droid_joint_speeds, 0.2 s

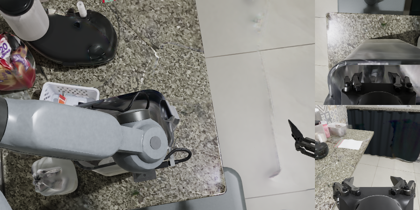R joints 44 -61 -106 139 42 -19 -16, 310 -328 243, 81 22 -54, 27 -96 2, 89. L joints 126 72 -78 -127 2 19 52, 320 52 203, 20 0 -98, -8 100 -2, 64. Camera 115 33 1337, 23 -3 -97, -14 -99 0

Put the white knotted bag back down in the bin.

[0.00, 0.00, 0.00, 0.00, 0.00, 0.00, 0.00, 0.00, -0.50, -0.24, -0.40, -0.27, -0.44, -0.20, 0.32, 0.27]
